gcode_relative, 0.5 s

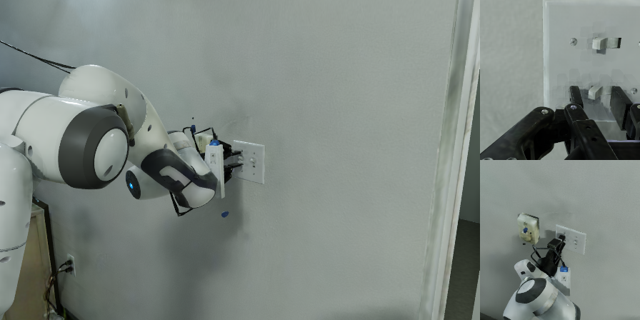R 785 197 495, 100 -6 0, 0 0 -100, 32. Camera -93 -524 770, 76 61 -24, 63 -78 1

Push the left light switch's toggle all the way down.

G91 G1 X6.5 Y-1.1 Z-14.6 A0.0 B0.0 C0.0 S31.8
